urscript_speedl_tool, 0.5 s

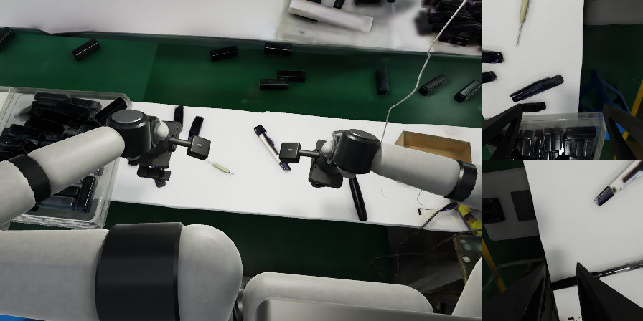R 183 731 317, -9 100 2, 22 0 97, 34. L -176 693 343, -2 100 2, -12 2 -99, 89. Camera 878, 0 90 45, 100 0 0

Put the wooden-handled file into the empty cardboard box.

speedl(in_tool([0.236, 0.042, 0.079, -0.05, 0.13, 0.28]), a=5) # right
rq_move(160) # right
speedl(in_tool([-0.242, -0.042, -0.010, -0.02, -0.02, 0.05]), a=5) # left
rq_move(3) # left
